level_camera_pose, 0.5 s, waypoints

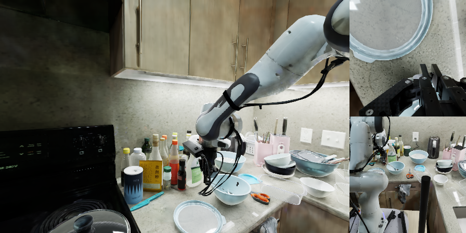R 151 352 644, -1 100 1, -31 -1 95, 11. Camera 459, 0 10 99, 100 -2 0
R538588411499600501469499595011

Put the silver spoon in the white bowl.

R543557403500600500469500595000
